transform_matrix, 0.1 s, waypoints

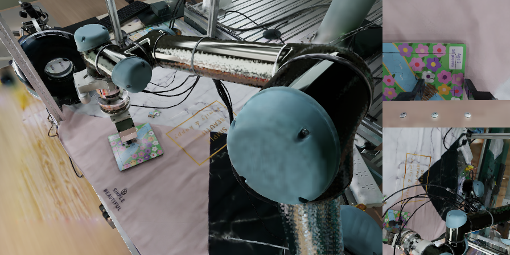R 630 239 17, -4 1 -100, 98 -20 -4, 60. Camera 128 376 696, 46 -39 -80, -63 -78 3
matrix: 0.203 0.978 -0.042 0.630 0.979 -0.202 0.007 0.239 -0.002 -0.042 -0.999 0.017; gripper: 0.060

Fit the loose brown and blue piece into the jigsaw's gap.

matrix: 0.202 0.978 -0.048 0.629 0.979 -0.202 0.002 0.238 -0.008 -0.048 -0.999 0.019; gripper: 0.059
